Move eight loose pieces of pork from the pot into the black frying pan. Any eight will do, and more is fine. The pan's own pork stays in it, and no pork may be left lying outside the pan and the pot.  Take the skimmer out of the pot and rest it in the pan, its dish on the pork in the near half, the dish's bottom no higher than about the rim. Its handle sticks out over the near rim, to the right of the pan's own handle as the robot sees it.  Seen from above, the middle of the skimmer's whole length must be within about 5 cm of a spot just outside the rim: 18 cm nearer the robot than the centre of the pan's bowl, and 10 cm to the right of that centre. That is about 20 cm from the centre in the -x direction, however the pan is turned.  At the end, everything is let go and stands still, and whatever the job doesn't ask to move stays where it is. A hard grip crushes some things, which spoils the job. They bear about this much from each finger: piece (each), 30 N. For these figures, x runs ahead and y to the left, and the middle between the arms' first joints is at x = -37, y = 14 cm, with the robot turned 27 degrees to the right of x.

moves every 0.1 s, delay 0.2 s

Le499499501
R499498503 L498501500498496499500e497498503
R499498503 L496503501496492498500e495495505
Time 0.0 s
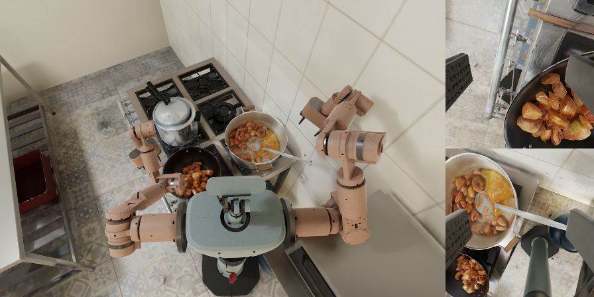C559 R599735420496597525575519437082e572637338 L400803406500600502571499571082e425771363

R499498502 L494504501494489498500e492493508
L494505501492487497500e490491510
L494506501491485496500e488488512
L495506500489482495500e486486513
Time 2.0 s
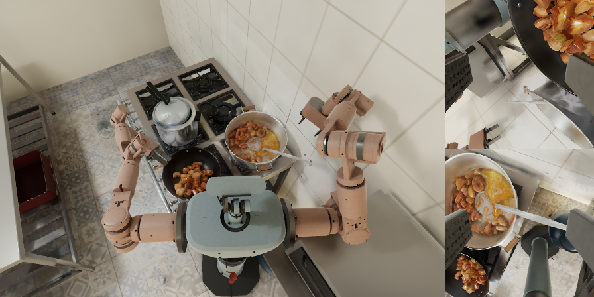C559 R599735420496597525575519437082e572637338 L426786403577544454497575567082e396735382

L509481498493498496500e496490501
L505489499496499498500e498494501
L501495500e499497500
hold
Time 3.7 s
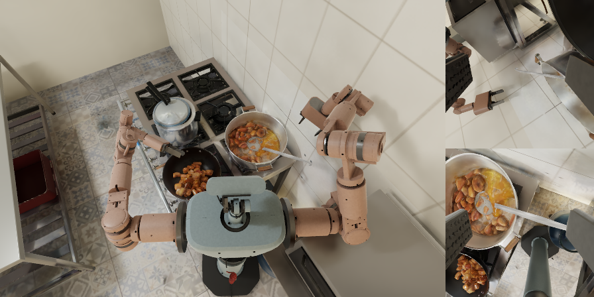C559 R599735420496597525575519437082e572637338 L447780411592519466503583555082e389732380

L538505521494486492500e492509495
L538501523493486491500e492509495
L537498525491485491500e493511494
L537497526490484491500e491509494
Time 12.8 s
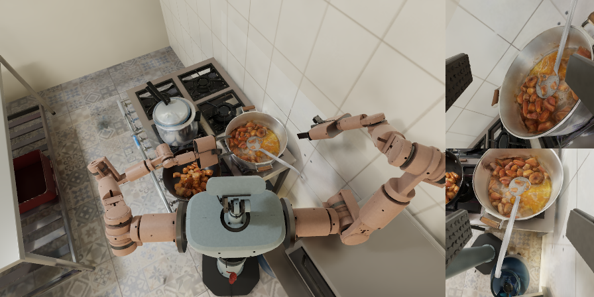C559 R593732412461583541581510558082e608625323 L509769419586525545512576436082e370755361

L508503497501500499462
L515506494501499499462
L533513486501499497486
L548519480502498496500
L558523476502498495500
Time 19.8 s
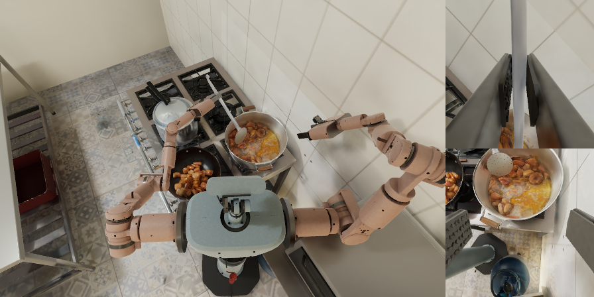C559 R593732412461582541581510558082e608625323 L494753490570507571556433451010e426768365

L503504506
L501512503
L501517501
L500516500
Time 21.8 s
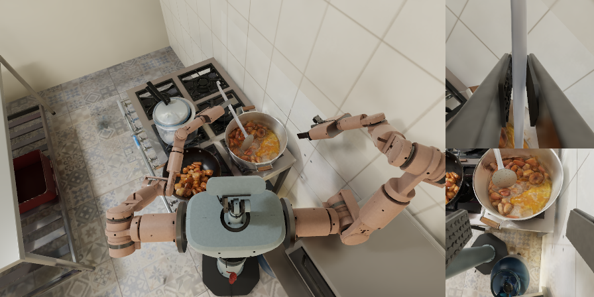C559 R593732412461582541581510558082e608625323 L507756482571509569556434451010e431772360

L487490516501499501491
L483488522504497504491
L480486526506495506491
L481485527507494506491
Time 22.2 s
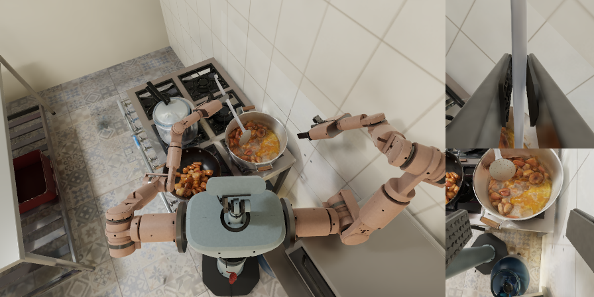C559 R593732412461582541581510558082e608625323 L503751487570509571559436450010e432768364

L484486526506495506491e503485511
L490491519504496505491e504488508
L495493512503497503491
L498497505
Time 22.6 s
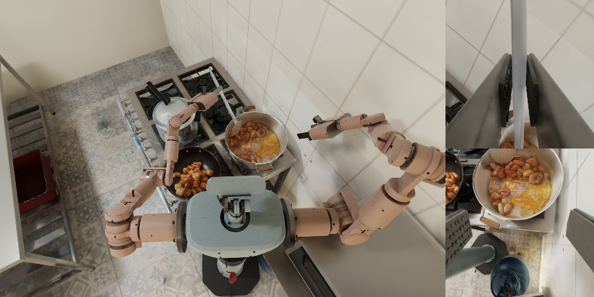C559 R593732412461582541581510558082e608625323 L493745499563510577569447451010e431763369

hold
hold
hold
L494503505499501498491
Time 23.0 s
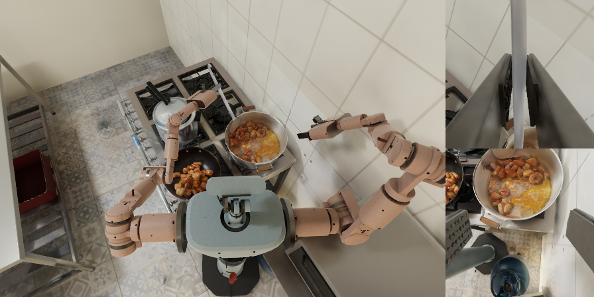C559 R593732412461582541581510558082e608625323 L493745500562509578570448451010e431761370

L489506510498501496491
L486510514496501494491
L483513516496502493491
L484517514496502493491
L486520513496502493491
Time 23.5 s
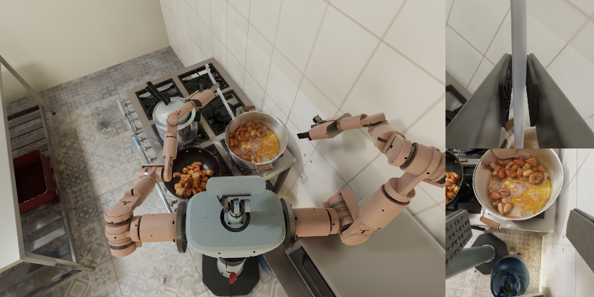C559 R593732412461582541581510558082e608625323 L489748504564508576566443450010e430758372

L491520509497501495491
L494519506497500496491
L498515502
L500512499
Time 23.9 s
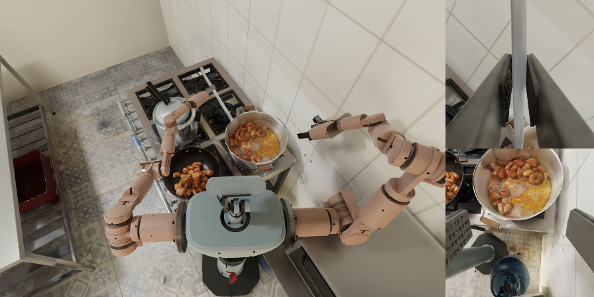C559 R593732412461582541581510558082e608625323 L484758508566506575559435452010e428754376

L503508495
L504506491
L509504484501502501491e496520488
L514502478502504500491e495521487
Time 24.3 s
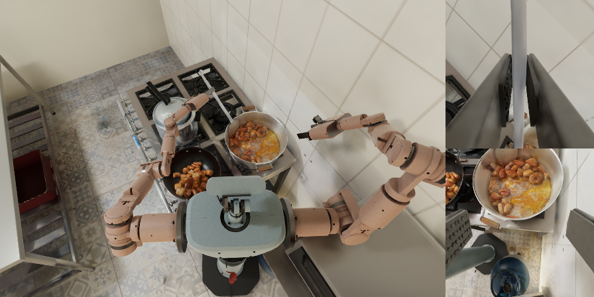C559 R593732412461582541581510558082e608625323 L483760507566505575559435453010e428755374

L517500476504508499491
L519498476505511498491
L518496479505512498491
L517496482505512498491
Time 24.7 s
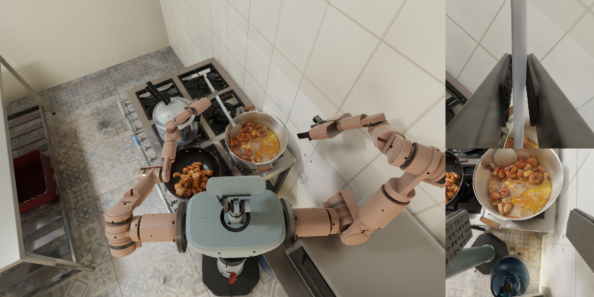C559 R593732412461582541581510558082e608625323 L491760498574500568554439442010e427759372

L514496487504511497491
L510496490503509497491
L504495495501504498491
L501497500
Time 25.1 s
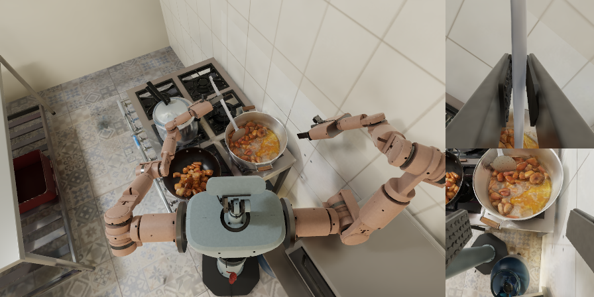C559 R593732412461582541581510558082e608625323 L497759492583494556543442431010e427754376

L500492501e498498501
L499483502
L498478504
L497476506
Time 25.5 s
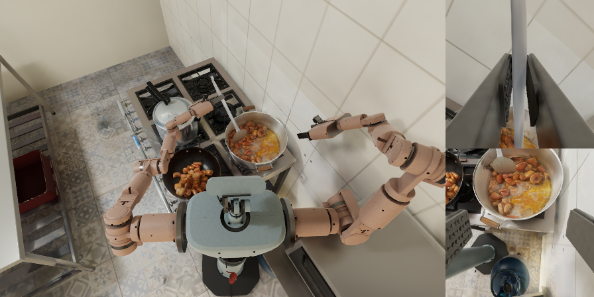C559 R593732412461582541581510558082e608625323 L498756491584494554540441430010e426750378

L507482506501499502491
L518489505501497505491
L534490505501494508491
L547489504502493511491
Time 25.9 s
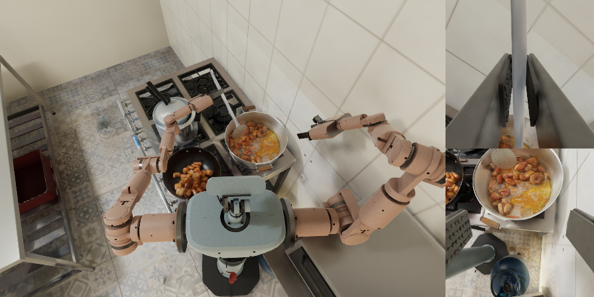C559 R593732412461582541581510558082e608625323 L498749495583495556543442431010e427749378

L539491502501495509491
L526493500501497506491
L512497500
L504499500
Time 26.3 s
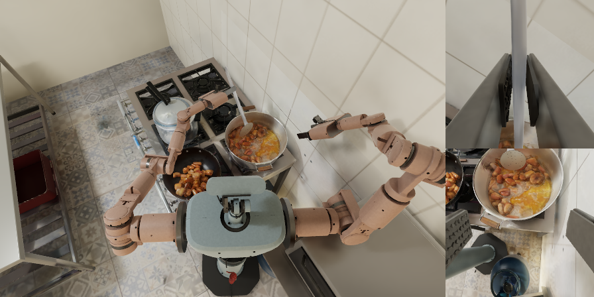C559 R593732412461582541581510558082e608625323 L515746496578507562556449435010e434748377

hold
hold
hold
hold
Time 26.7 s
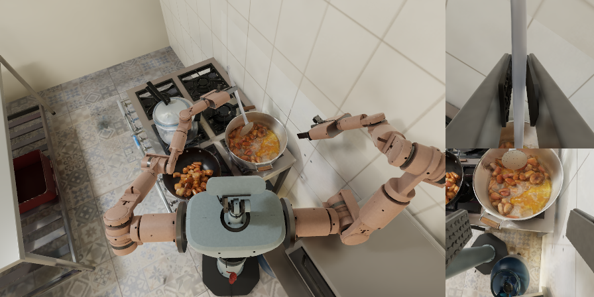C559 R593732412461582541581510558082e608625323 L516746497578507563557450435010e436747377

L507496496503503501491
L514492492505505503491
L529485479509510507491
L542480467515515510491
L545482453519517510491
L544485442521518510491
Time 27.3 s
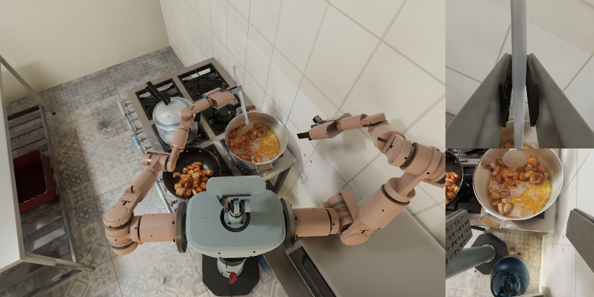C559 R593732412461582541581510558082e608625323 L524741491583507555553462424010e437744378

L536496434523518510491
L527504431524517508491
L519516430524515507491
L514523429524513506491e481542482
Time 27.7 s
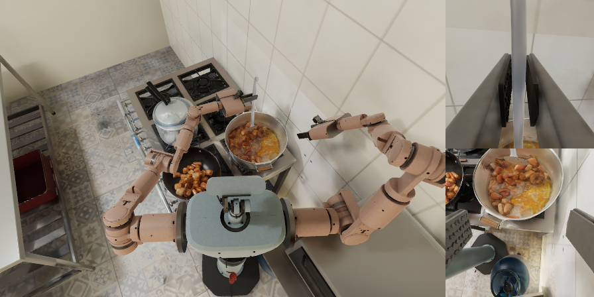C559 R593732412461582541581510558082e608625323 L544735463595506530530502405010e439749374

L512531434524508505491e478545476
L511537438523505504491
L517536444519501503491
L523534451515498502491
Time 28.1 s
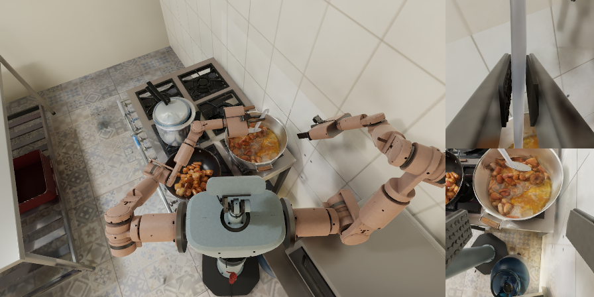C559 R593732412461582541581510558082e608625323 L551746435598506520516539409010e434765364

L529531453513497502491e500527468
L532529454511496502491e501521471
L533530457512496503491
L534532458512495503491
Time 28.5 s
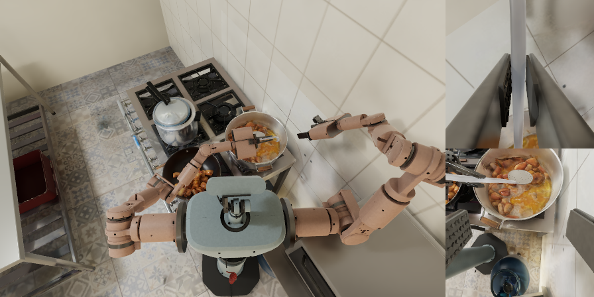C559 R593732412461582541581510558082e608625323 L561758418597506525517554418010e434778351

L530532466510496502491
L526532472509497502491e508507481
L517530483507498502491e502503492
L509528490506499502491
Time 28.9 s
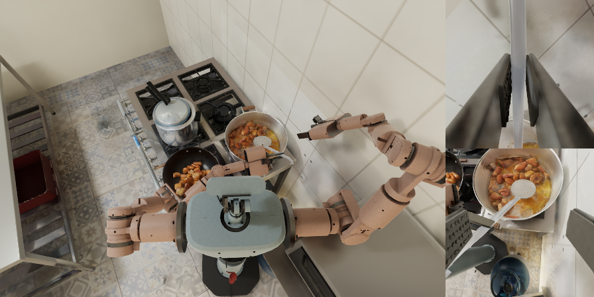C559 R593732412461582541581510558082e608625323 L576773403594506533520569430010e440784338

L506527494504499501491
L506528495503499501491
L505526496503499500491
L503523499505500501491
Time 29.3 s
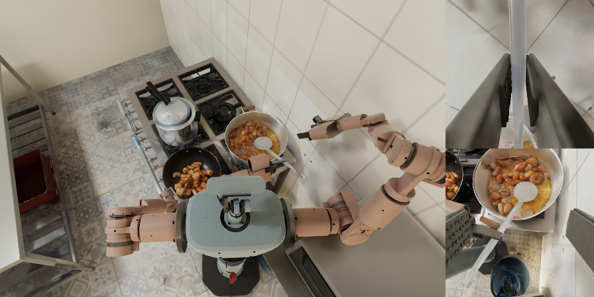C559 R593732412461582541581510558082e608625323 L579785400594506535518576438010e443785332

L500518503503500501491e508499492
L498514506503500501491
L499508504
L500503500
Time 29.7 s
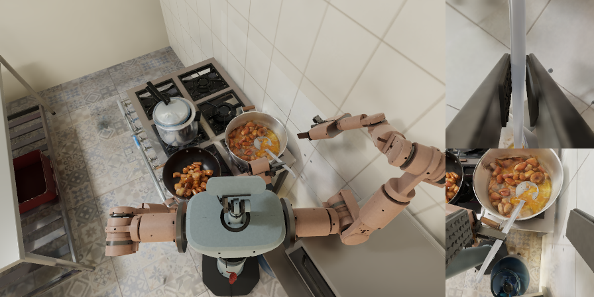C559 R593732412461582541581510558082e608625323 L579792401593504535518581444010e448786326

hold
hold
hold
L500500499500500500540
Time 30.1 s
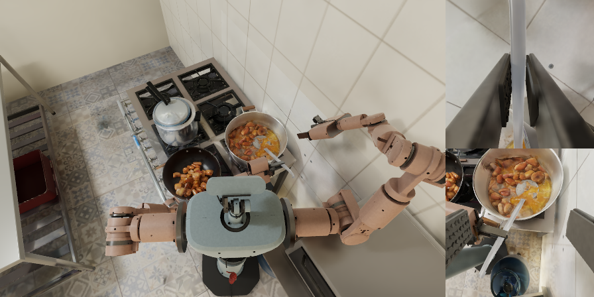C559 R593732412461582541581510558082e608625323 L579792402593504536518581444010e449786326

L500500500500500500540
L500501500500500500540
L500500500500500500523
L500500500500500500509
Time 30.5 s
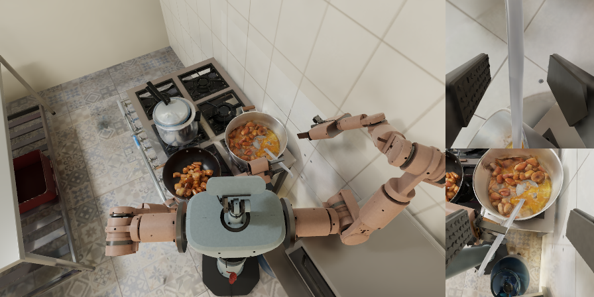C559 R593732412461582541581510558082e608625323 L579792402593504536518581444063e449786326

hold
hold
hold
hold
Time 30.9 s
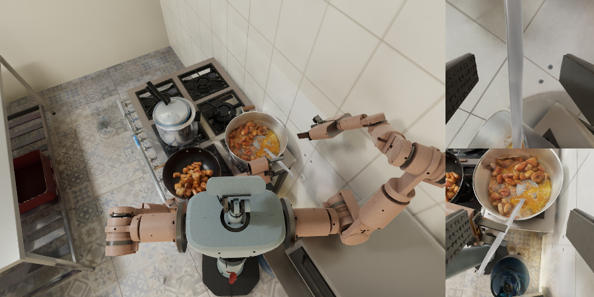C559 R593732412461582541581510558082e608625323 L579792402593504536518581444071e448786326

L492500497500500500505
L484500493500500500505
L473500491
L466499490
L465491497
L466483504
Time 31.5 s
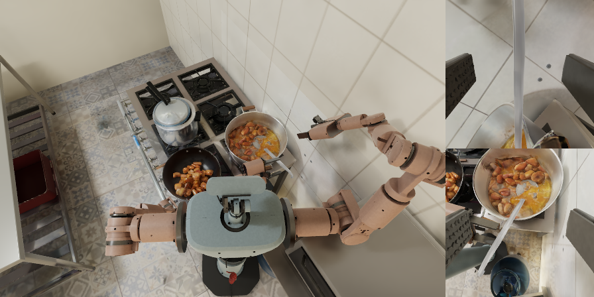C559 R593732412461582541581510558082e608625323 L572791398593504535519580443076e439789327

L469490516498499504500e446482560
L475499522494498505500e457476559
L482500520499498505500e477485531
L486498519494497507500
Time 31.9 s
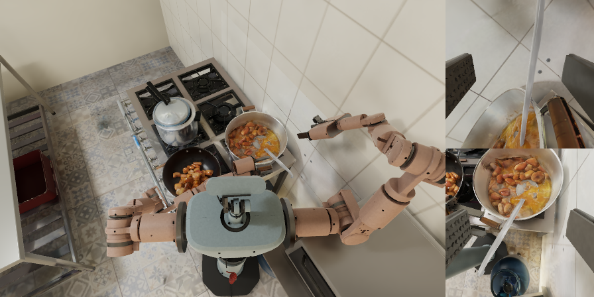C559 R593732412461582541581510558082e608625323 L558787401593509536518574435076e420788338

L486502518489496507500
L479505530485492510500
L476505535476489512500
L476502537475487512500
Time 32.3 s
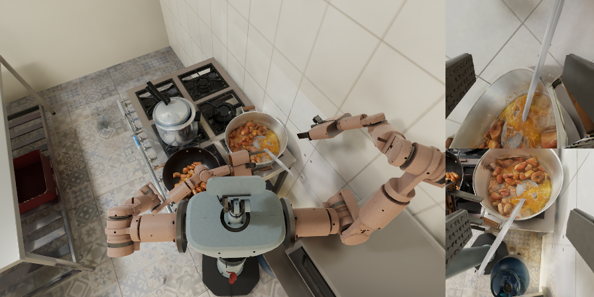C559 R593732412461582541581510558082e608625323 L551790409589526538514563424076e420786343

L475501538477486511500
L474502538478486511500
L474505537479485510500e515469536
L475509536479484509500e511466536
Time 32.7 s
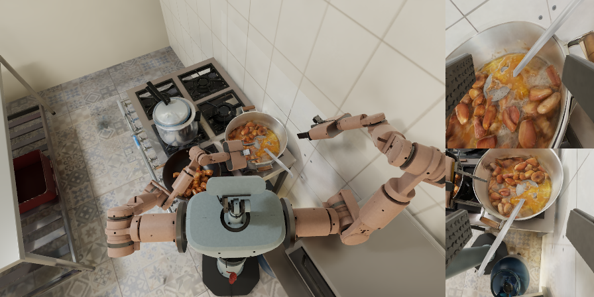C559 R593732412461582541581510558082e608625323 L539791424574554540525533409076e430780350

L475512536481484510500
L476513533483484509500
L484508523488489506500
L491504514493493504500
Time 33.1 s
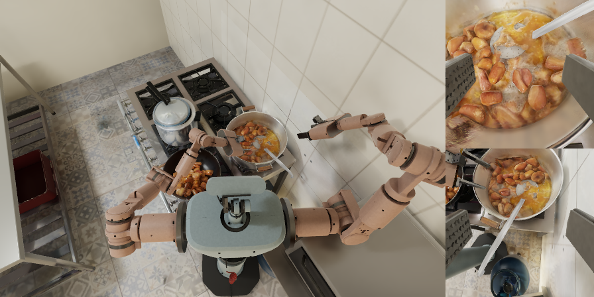C559 R593732412461582541581510558082e608625323 L527798438556574536545510411076e436768362

L496502507497497502500
L500500502
hold
hold
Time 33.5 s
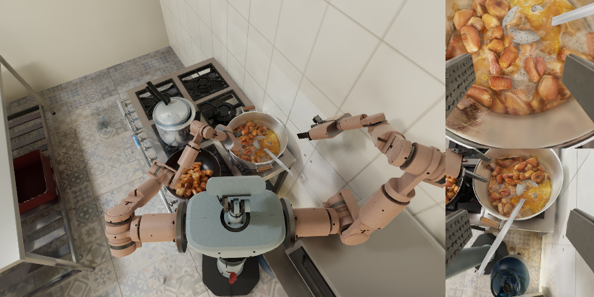C559 R593732412461582541581510558082e608625323 L525799442551579535550505414076e439762365

hold
L503505497498496499495
L506510494496493499495
L512521489494489499492
L518531486493485499492
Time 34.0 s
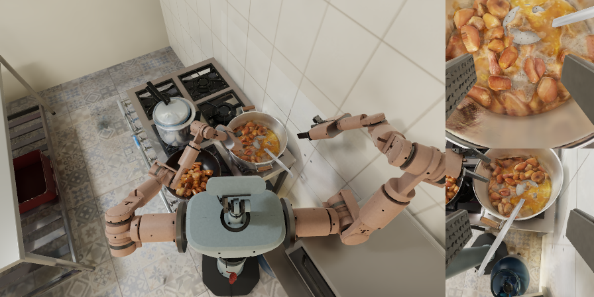C559 R593732412461582541581510558082e608625323 L525799442551579535553503416073e441763364

L519534490495489499492e528508476
L517532496497494499492e526504480
L514527501497497499492
L512523505499500500494
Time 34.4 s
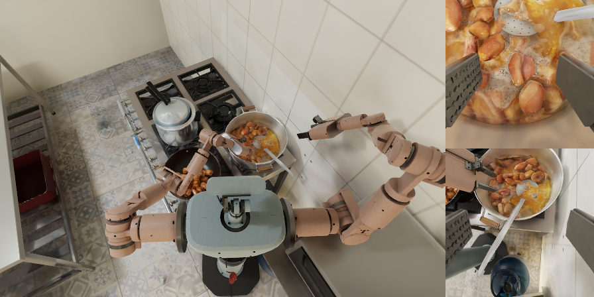C559 R593732412461582541581510558082e608625323 L533813439546581538568495427061e449765358

L509521506
L507520506
L505519504e508496498
L503518502e506497498
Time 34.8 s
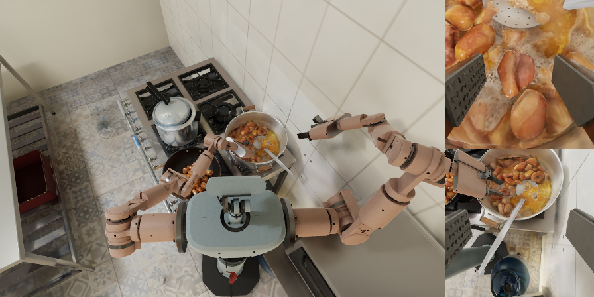C559 R593732412461582541581510558082e608625323 L536822441545581537568494427057e453764357

L503515500
L502511500
L501505501
hold
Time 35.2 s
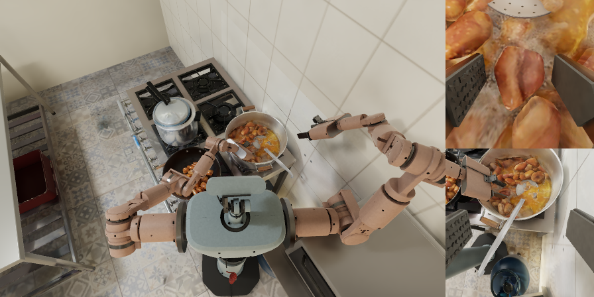C559 R593732412461582541581510558082e608625323 L537829442545581537569495428057e455763357

hold
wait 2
L500500500500500500495
L500500500500500500495
L500500500500500500492
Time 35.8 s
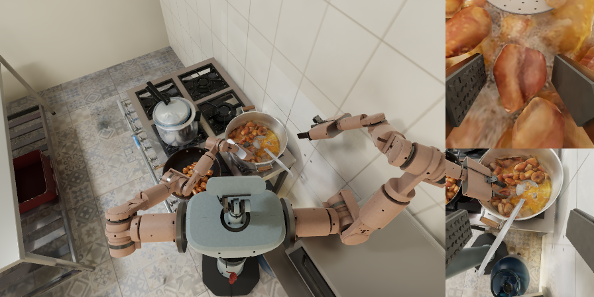C559 R593732412461582541581510558082e608625323 L537830442545581537569495428056e455762357

L500500500500500500492
L500500500500500500492
L500500500500500500492
L500500500500500500492
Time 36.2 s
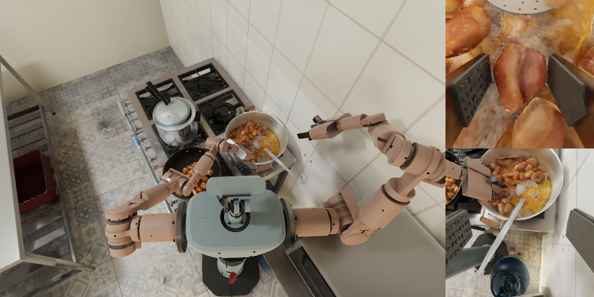C559 R593732412461582541581510558082e608625323 L537830442545581537569495428045e455762357

L500500500500500500492
L500500500500500500492
L500500500500500500492
L500500500500500500492
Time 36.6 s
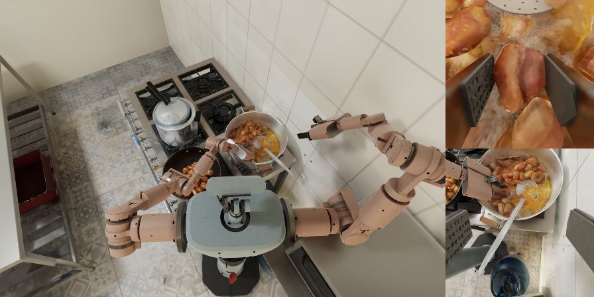C559 R593732412461582541581510558082e608625323 L537830442545581537569495428039e455762357

L500500500500500500495
L500500500500500500506
hold
hold
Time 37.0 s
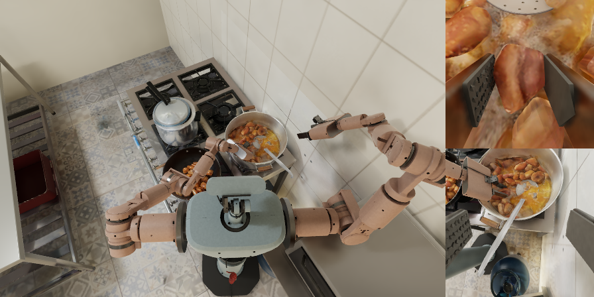C559 R593732412461582541581510558082e608625323 L537830442545581537569495428039e455762357

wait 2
L499493499
L498487499
L496481497
L495477496
L490471493
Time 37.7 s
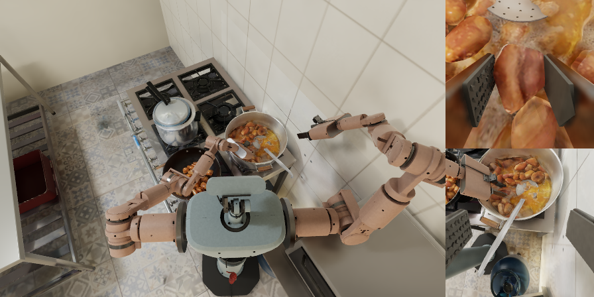C559 R593732412461582541581510558082e608625323 L537826442545581537568495427039e455763357

L485467488
L475461492501504502500e492509498
L466457497503508503500e488503506
L458460501504510504500
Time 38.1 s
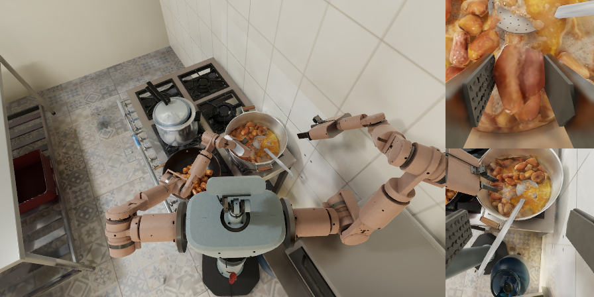C559 R593732412461582541581510558082e608625323 L531810437545582535566496425039e450766357

L452467503505512506500
L446483502503508505500
L443498499501504504500
L438507495500501504500
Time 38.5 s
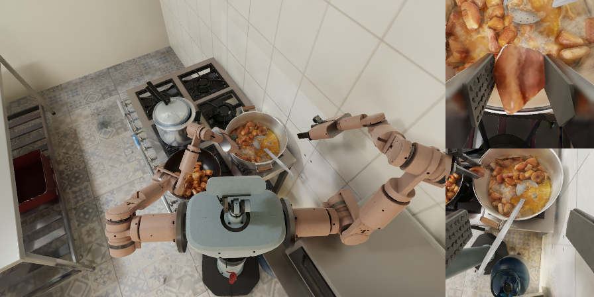C559 R593732412461582541581510558082e608625323 L512796437545583534554505416039e440768360

L435511491500499504500
L434515490500499505500
L435518489499499505500
L440521490498498505500
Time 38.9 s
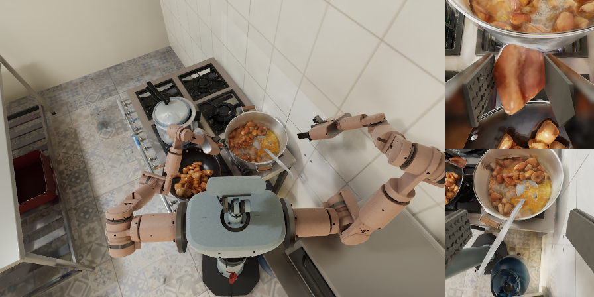C559 R593732412461582541581510558082e608625323 L486800432541585533552508415039e424774359

L446524490498498505500
L460529492498498504500
L471534494498498504500
L478538494497499504500e480509486
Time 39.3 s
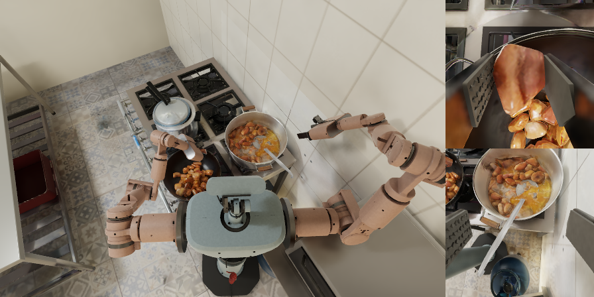C559 R593732412461582541581510558082e608625323 L464810427534589531554509416039e410780354

L483539495497499503500e481508487
L488531497498499502500
L492522497499499502500
L496511498
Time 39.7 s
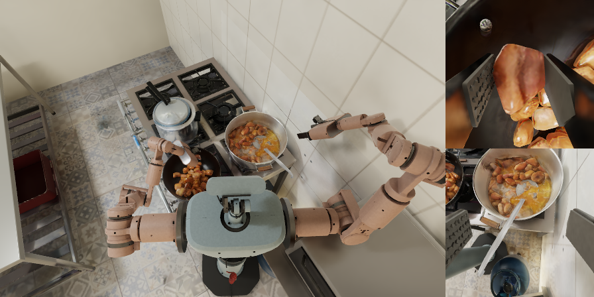C559 R593732412461582541581510558082e608625323 L458824426531591529555508417039e404783349

L499503499
hold
hold
L500501500500500500518
